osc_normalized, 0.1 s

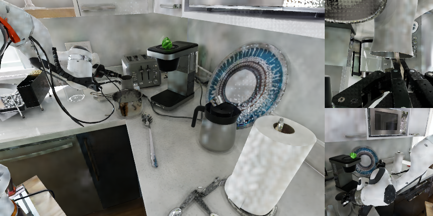R 696 281 183, 88 -7 -47, 4 100 -8, 7. Camera 127 -544 548, 64 56 -52, 64 -77 -3

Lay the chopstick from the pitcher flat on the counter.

[0.000, 0.003, -0.001, 0.000, 0.000, 0.000, 0.99]
